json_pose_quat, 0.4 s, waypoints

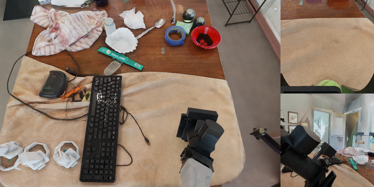R 249 -244 51, 67 -36 -65, -48 -88 -1, 54. Camera 155 -3 767, 38 -14 -91, -35 -94 0
{"arm": {"position": [0.249, -0.244, 0.051], "rotation": [0.102, 0.879, -0.226, 0.408], "gripper": 0.054}}

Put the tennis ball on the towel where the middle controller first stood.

{"arm": {"position": [0.246, -0.242, 0.042], "rotation": [0.102, 0.883, -0.231, 0.395], "gripper": 0.074}}
